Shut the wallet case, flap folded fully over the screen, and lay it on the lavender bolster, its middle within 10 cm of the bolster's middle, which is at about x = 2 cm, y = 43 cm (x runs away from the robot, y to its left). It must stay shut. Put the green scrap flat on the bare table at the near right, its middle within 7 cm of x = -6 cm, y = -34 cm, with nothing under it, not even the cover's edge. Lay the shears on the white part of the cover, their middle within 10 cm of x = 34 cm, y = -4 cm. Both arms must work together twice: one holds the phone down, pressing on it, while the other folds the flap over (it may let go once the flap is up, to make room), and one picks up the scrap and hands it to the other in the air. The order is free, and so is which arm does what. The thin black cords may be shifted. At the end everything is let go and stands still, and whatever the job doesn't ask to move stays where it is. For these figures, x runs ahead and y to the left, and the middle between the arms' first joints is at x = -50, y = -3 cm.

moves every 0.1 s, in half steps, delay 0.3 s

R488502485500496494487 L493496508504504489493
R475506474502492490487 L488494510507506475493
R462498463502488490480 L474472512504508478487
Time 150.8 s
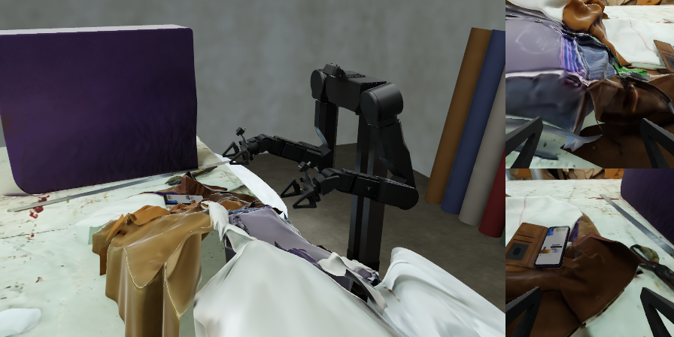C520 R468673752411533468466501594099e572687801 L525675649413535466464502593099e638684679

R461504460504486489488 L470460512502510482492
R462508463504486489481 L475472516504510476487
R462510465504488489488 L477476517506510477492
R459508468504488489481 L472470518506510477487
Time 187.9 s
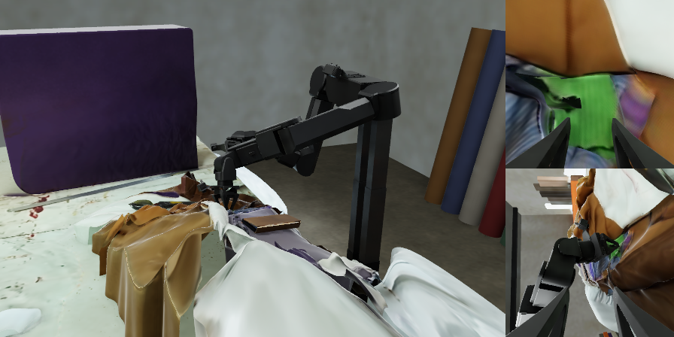C520 R472661720477514404504599513044e551685786 L473691656504592460450536578037e528609655

L497496501500500500488
L497496501499500502488
L498498499499500502490
L500500500500500500493
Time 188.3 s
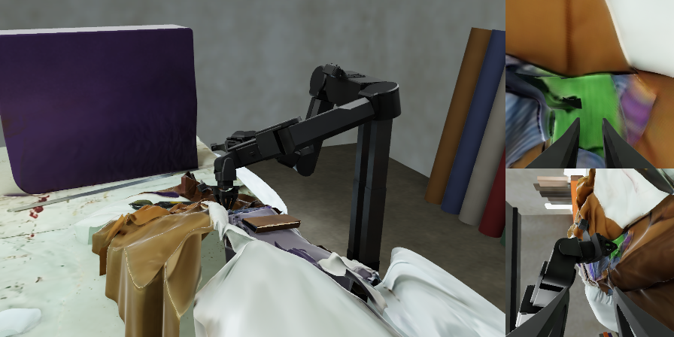C520 R472661720477514404504599513044e551685786 L473691656504592460450537578017e528609655

L500500500500500500495
hold
hold
hold
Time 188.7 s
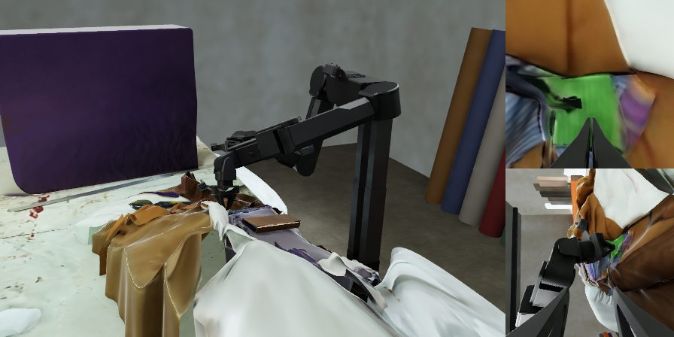C520 R472661720477514404504599513044e551685786 L473691656504591460450537578000e528609655

L499506497502500501500
L498510495504502501500
L498512493
L500514489504498499500
L499516485506498502500
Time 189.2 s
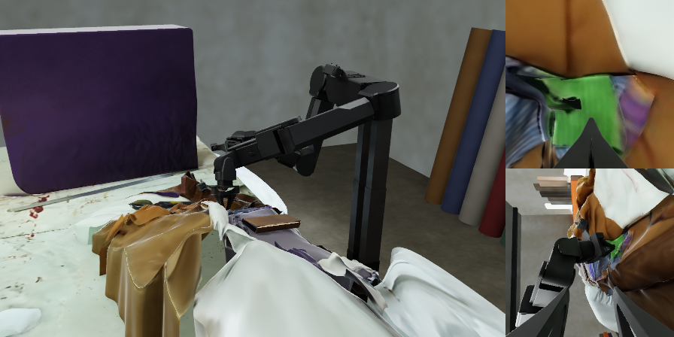C520 R472661720477514404504599513044e551685786 L472691657502592460451536579000e528609655

L501514481
L511518481503494499500
L513520477501494498500
L512518479
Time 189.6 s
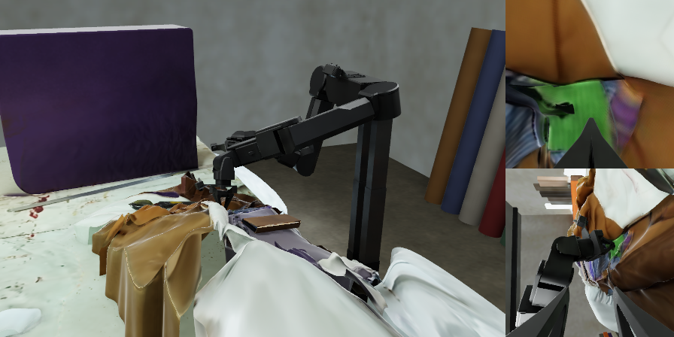C520 R472661720477514404504599513044e551685786 L469691657499593462452533582000e528609655

L512516479501494498500
L512516479501494498500
L512518479
L512518479
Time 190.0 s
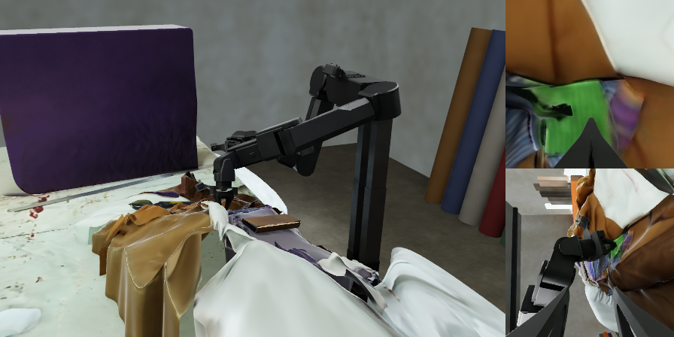C520 R472661720477514404504599513043e551685786 L470693657500593462453533582000e529610655

L512518479501494498500
L512516479
L512516479501494498500
L512516479
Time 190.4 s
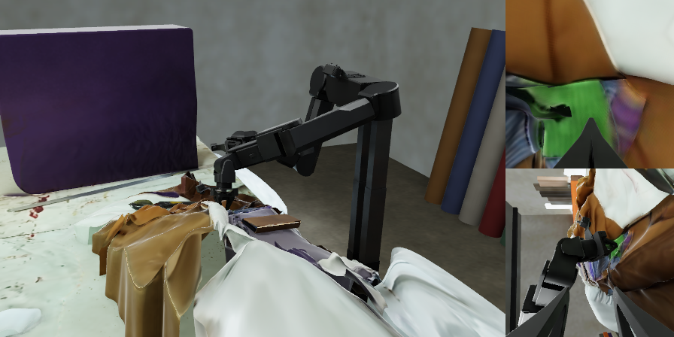C520 R472661720477514404504599513043e551685786 L471694657500593462453533582000e529611655

L512518479
L510514478
L510512478501494498500
L509510480
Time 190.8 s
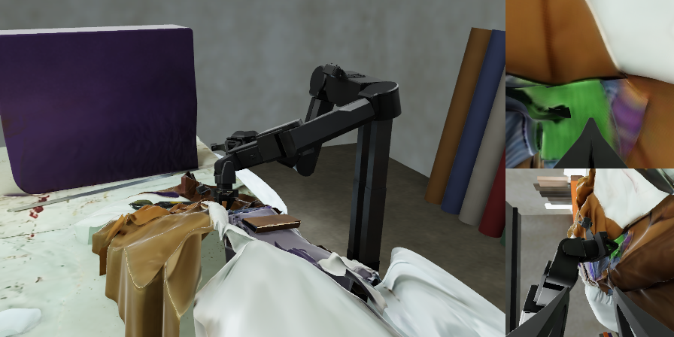C520 R472661720477514404504599513043e551685786 L471695657500593463453533582000e529611654

L509510480500494500500
L509510480
L508510484
L500500500500500500500
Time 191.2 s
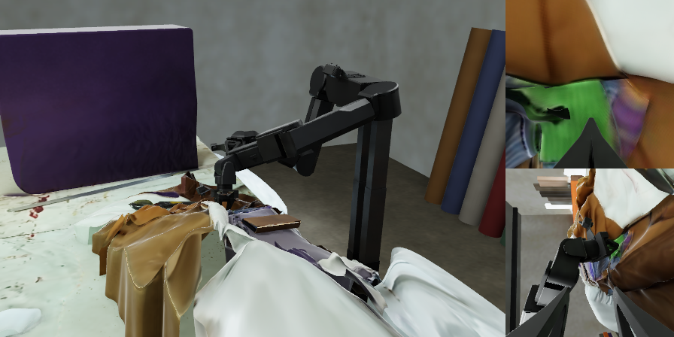C520 R472661720477514404504599513043e551685786 L471695656500593463452533582000e529611654

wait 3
L499496497
L498494495498498499500
L500494489
L501492485
L500492487500500500534
L500494489500500500534
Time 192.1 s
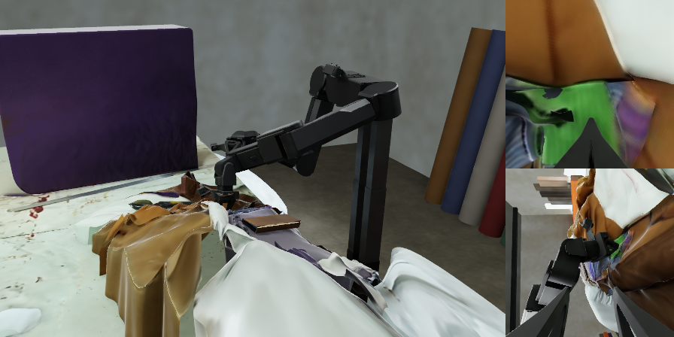C520 R472661720477514404504599513043e551685786 L472696655501593463451532581000e529612653

L502496490498498499526
L502496490497498501507
L499494491
L500496494
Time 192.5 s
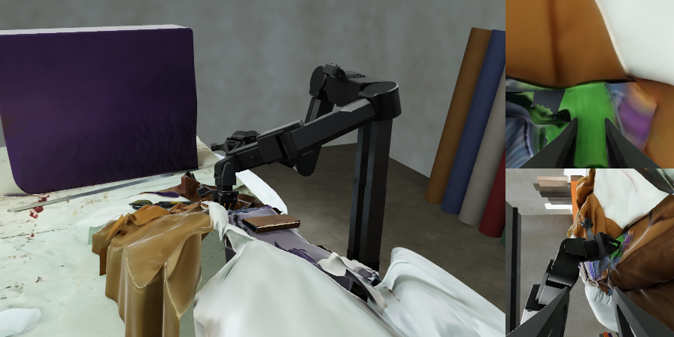C520 R472661720477514404504599513043e551685786 L471695655501593464452532581032e530612653

L499496496
hold
hold
hold
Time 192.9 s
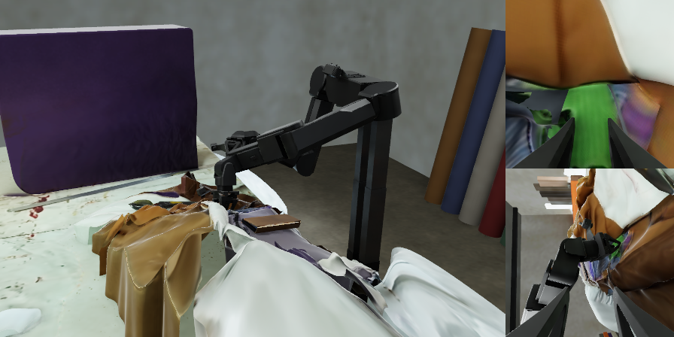C520 R472661720477514404504599513043e551685786 L472695654501593463451532581033e530612653

hold
L505500504
L511498506
L512498513
L510500512
L505500508503504499525
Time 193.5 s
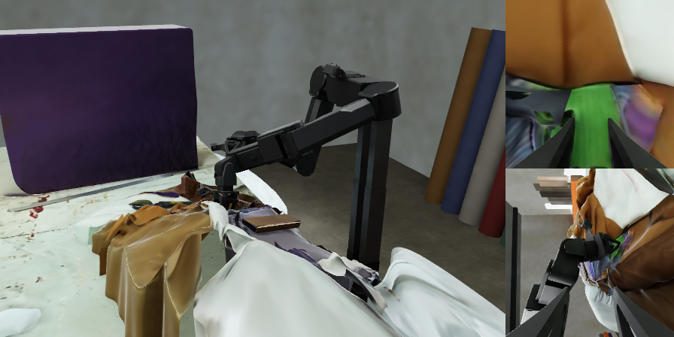C520 R472661720477514404504599513043e551685786 L472695654501593462450533580033e530611652

L504500506503504499525
L505500504503502499515
hold
hold
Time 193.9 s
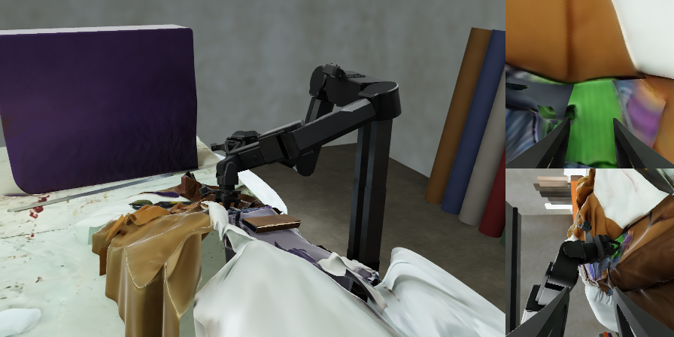C520 R472661720477514404504599513043e551685786 L473694654500593463451533581055e530611651

hold
hold
hold
L501500504
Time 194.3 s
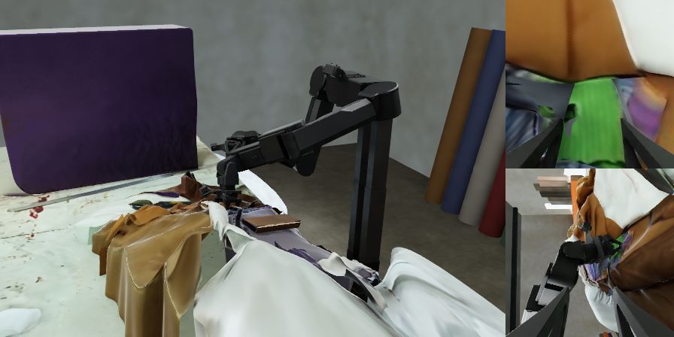C520 R472661720477514404504599513043e551685786 L474694654501593463451533581057e531611651

L501500504
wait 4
L499498502500500500509
L499498502500500500509
L500498500500500500540
L498500499500500500536
L498500499500500500523
L499498497499500502505
L497498497
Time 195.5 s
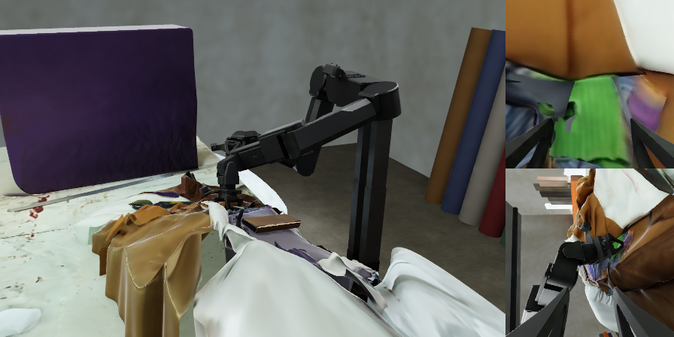C520 R472661720477514404504599513043e551685786 L474694654501593463451532581095e531611650

hold
hold
L497506501
L499510497
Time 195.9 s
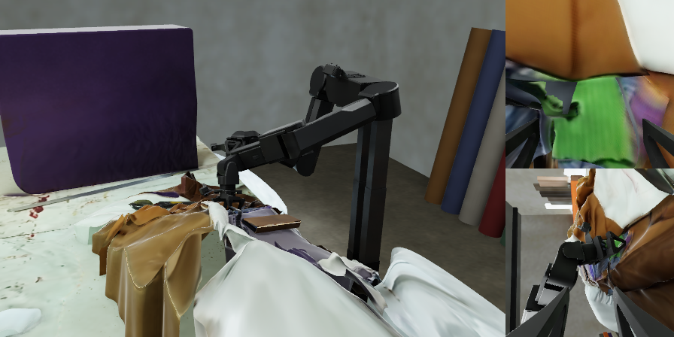C520 R472661720477514404504599513043e551685786 L474694654501593463450533581099e531611650

L499514497
L503514499
L501510496
L499504497
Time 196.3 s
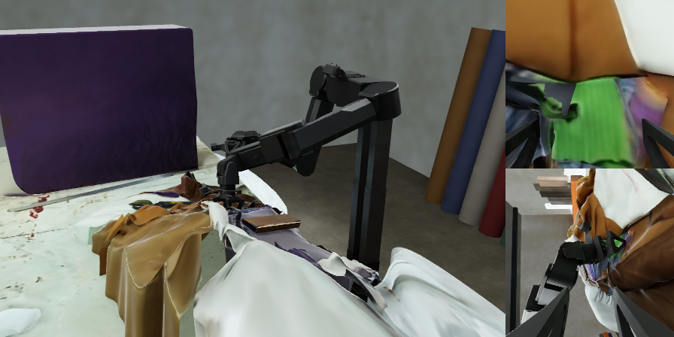C520 R472661720477514404504599513043e551685786 L474695654500593463451532581099e531611650

hold
hold
hold
hold
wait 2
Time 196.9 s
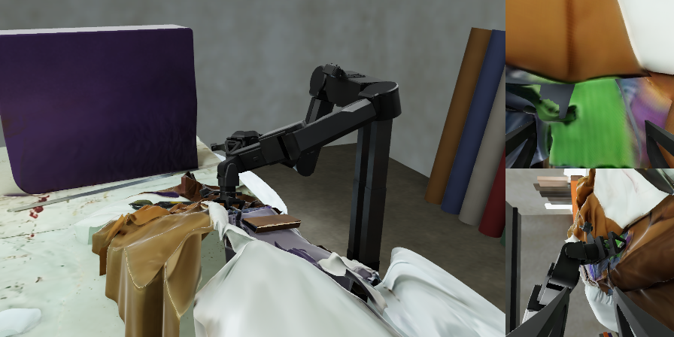C520 R472661720477514404504599513043e551685786 L474695653501593463451533581099e531612650

hold
hold
hold
L499500502500500500494
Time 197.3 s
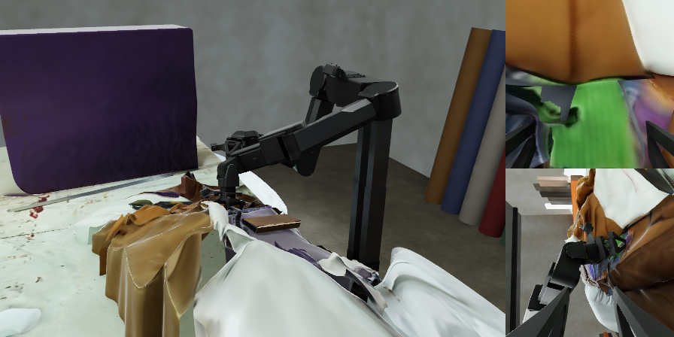C520 R472661720477514404504599513043e551685786 L474696653501593463451533581099e531612650

L499500502500500500494
L499500502500500500488
L501500504500500500488
L501500504500500500488
L503498499499500497488
L501498496499498497488
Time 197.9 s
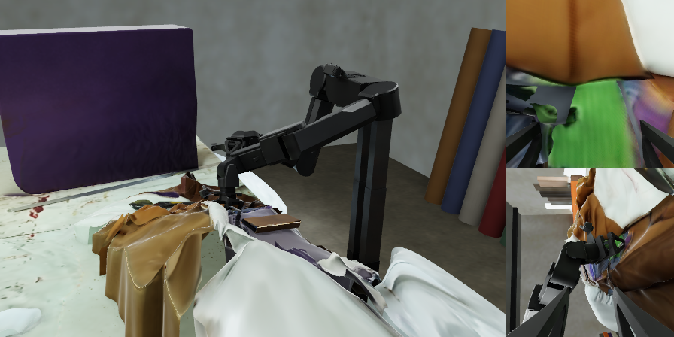C520 R472661720477514404504599513043e551685786 L474696653500593463451532581084e531612650

L501498496500498500488
L501496496500500500494
L501498496498500499494
L501498496498500499494
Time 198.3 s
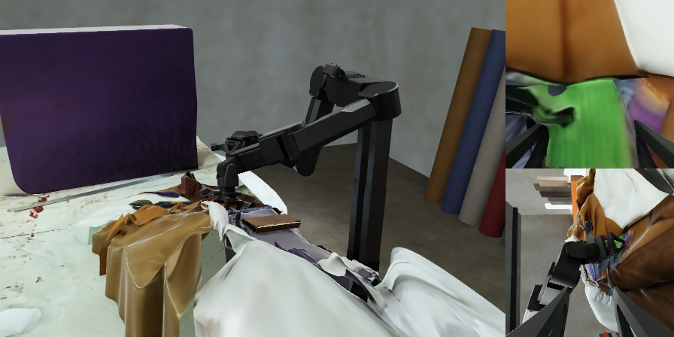C520 R472661720477514404504599513043e551685786 L474696654501593463451532581080e531612651

L501498498500500500504
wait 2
L496492501
L488484504
L483470511
L478454513
L477430523499504504500
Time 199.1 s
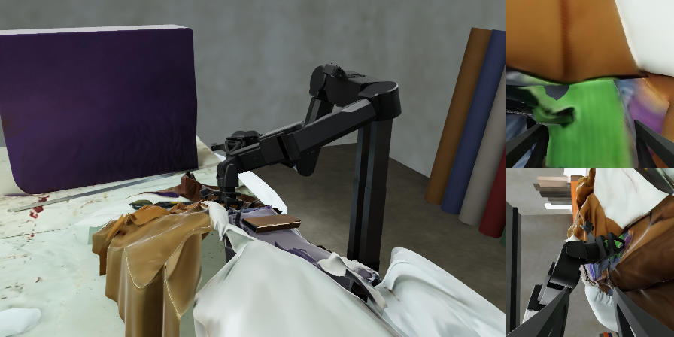C520 R472661720477514404504599513043e551685786 L474696654502593464451532581080e530611651

L481418536500508506500
L491432560510526508500
L499450572518540509500
L507464573524548511500
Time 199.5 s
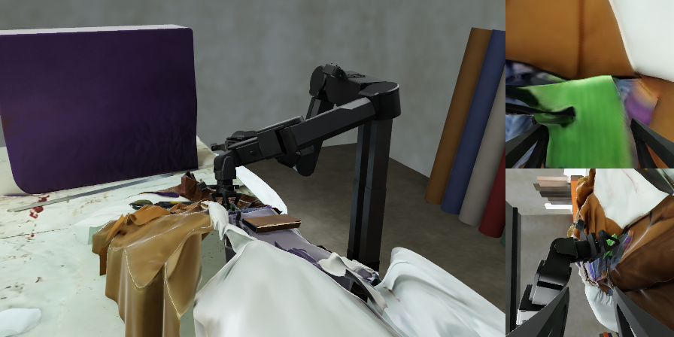C520 R472661720477514404504599513043e551685786 L471685656502593463449533580080e530606651

L507466573527550512500
L506462577527552514500
L504462576524550515500
L506464572525548513500
